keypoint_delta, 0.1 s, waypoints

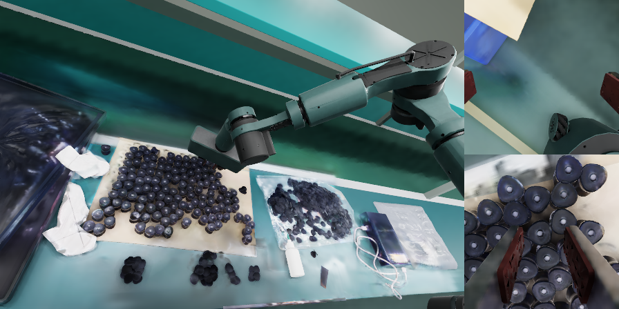R 140 517 400, 6 96 28, 97 1 -24, 26. L -350 680 -296, -23 88 41, 72 -13 68, 86. Base. Head -34 56. Camera 577, 29 71 64, 92 -38 0

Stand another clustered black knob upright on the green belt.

R495498446522500502507500487 L500500500500500499500500499 B500500501 E501500
